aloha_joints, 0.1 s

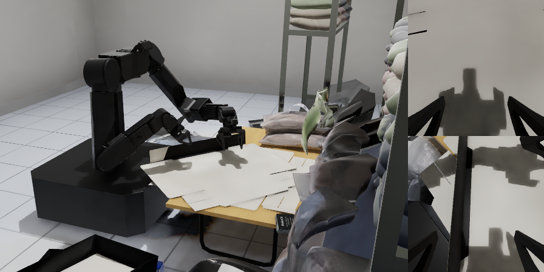R joints -5 12 44 -124 -16 -4 78, 277 24 109, 39 51 -77, 75 -66 -6, 99. L joints 33 -19 -34 82 39 -27 -63, 501 58 87, 35 -53 -77, -83 -55 1, 79. Camera 1005 -1658 793, -33 88 -34, 94 35 0
[0.585, -0.327, -0.594, 1.427, 0.677, -0.473, -1.101, 0.79, -0.088, 0.216, 0.764, -2.163, -0.280, -0.068, 1.368, 0.99]

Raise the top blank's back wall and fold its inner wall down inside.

[0.560, -0.303, -0.611, 1.468, 0.648, -0.446, -1.104, 0.80, -0.098, 0.350, 0.698, -2.169, -0.390, -0.064, 1.299, 1.00]
